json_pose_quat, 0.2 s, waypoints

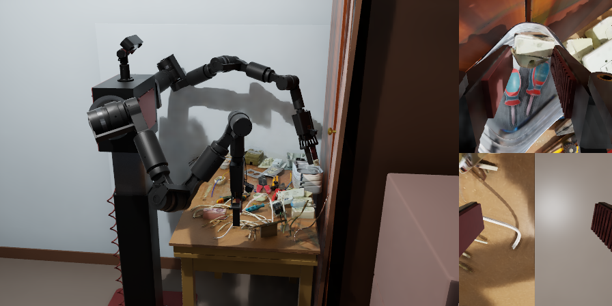R 443 -436 113, 1 0 -100, -1 -100 0, 86. L 735 69 150, 28 -27 -92, -59 -81 6, 34. Camera 551 -1776 847, -10 93 -34, 99 10 0
{"right": {"position": [0.443, -0.436, 0.113], "rotation": [0.001, 1.000, -0.004, 0.007], "gripper": 0.086}, "left": {"position": [0.735, 0.069, 0.150], "rotation": [0.088, 0.933, -0.300, 0.180], "gripper": 0.034}}

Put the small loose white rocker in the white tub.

{"right": {"rotation": [0.000, 1.000, -0.004, 0.007]}, "left": {"position": [0.735, 0.068, 0.137], "rotation": [0.087, 0.931, -0.306, 0.178], "gripper": 0.000}}
